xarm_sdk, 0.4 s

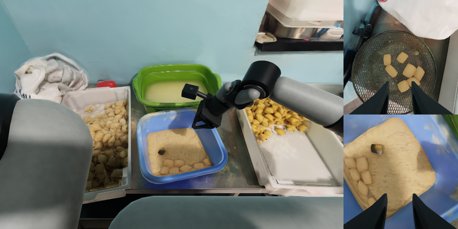R 438 -24 164, 14 47 -87, 95 -31 -1, 31. L 341 598 164, 51 24 -83, 43 -90 0, 27. Base. Camera 62 59 585, 70 0 -71, 0 -100 1
right.set_servo_cartesian([438.3, -24.2, 164.0, -179.2, -29.5, 71.3])
right.set_gripper_position(297)
left.set_servo_cartesian([341.3, 598.2, 164.1, -179.9, -34.3, 25.2])
left.set_gripper_position(255)
base.move(0.0, 0.0, 0.0)

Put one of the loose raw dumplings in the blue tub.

right.set_servo_cartesian([470.8, -139.5, 167.9, -180.3, -27.8, 67.3])
right.set_gripper_position(295)
left.set_servo_cartesian([341.4, 598.1, 164.0, -179.9, -34.3, 25.1])
left.set_gripper_position(277)
